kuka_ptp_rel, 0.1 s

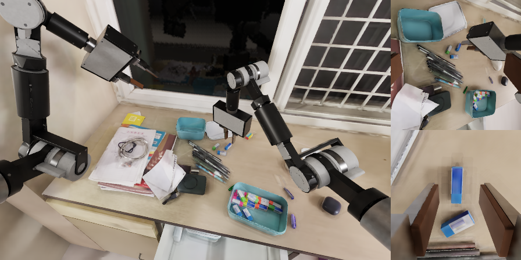R joints 164 -105 -108 -47 7 117 66, 678 -147 61, 10 -10 -99, -68 -73 0, 29. L joints -150 -99 109 -99 -48 112 -52, 667 151 340, 26 -66 -70, -22 -75 63, 74. Torso joints 474. Base. Camera 134 2 629, 72 0 -69, 0 -100 0

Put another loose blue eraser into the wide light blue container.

R: PTP_REL {A1 -0.51, A2 0.04, A3 -0.15, A4 0.08, A5 -0.04, A6 -0.56, A7 0.00}
R: GRIP(29.5)
